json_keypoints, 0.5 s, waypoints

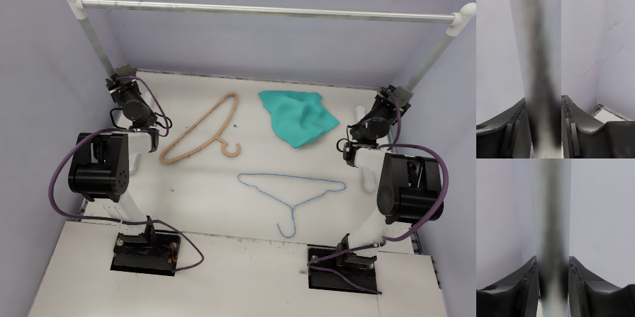R 455 -437 277, 65 -67 36, -72 -69 3, 23. L 446 455 264, 65 69 32, 73 -68 -3, 22. Camera -105 25 856, 46 2 -89, 9 -100 2
{"right": {"points": [377.0, -357.2, 234.8, 470.9, -422.7, 276.9, 440.0, -452.2, 278.1]}, "left": {"points": [368.0, 372.6, 225.7, 461.5, 441.0, 263.5, 430.6, 469.5, 264.9]}}

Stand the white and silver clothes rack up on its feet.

{"right": {"points": [379.2, -355.3, 226.1, 468.3, -426.0, 265.5, 454.4, -440.4, 266.2]}, "left": {"points": [369.3, 373.8, 223.1, 456.7, 447.6, 260.7, 442.4, 461.5, 261.4]}}
